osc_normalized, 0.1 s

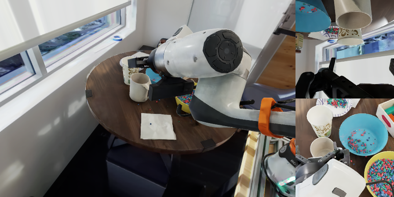R 595 154 192, 72 -43 -54, 53 85 3, 88. Camera 317 584 471, 38 -66 -65, -81 -57 12

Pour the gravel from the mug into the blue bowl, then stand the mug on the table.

[0.001, -0.004, 0.001, -0.003, 0.003, -0.001, -1.00]
